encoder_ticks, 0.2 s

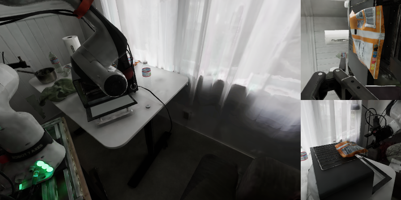R joints -16 -10 4 -161 81 102 118, 362 165 255, 17 95 -27, -2 -27 -96, 74. Camera 197 -503 565, 42 65 -63, 81 -59 -7
1867,1937,2088,218,2965,3212,3392,74

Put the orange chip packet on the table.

1869,1951,2094,225,2957,3228,3402,74
